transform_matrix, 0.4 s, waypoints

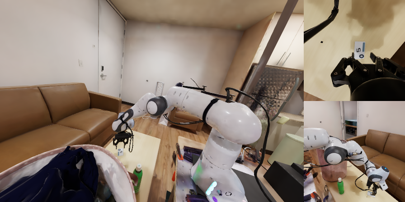R 612 -216 43, -10 16 -98, 80 60 1, 66. Camera 235 406 770, 23 -93 -29, -94 -29 17
matrix: -0.593 0.799 -0.105 0.612 0.782 0.602 0.161 -0.216 0.192 0.013 -0.981 0.043; gripper: 0.066

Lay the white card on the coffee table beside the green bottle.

matrix: -0.564 0.816 -0.126 0.606 0.798 0.578 0.171 -0.215 0.213 -0.004 -0.977 0.032
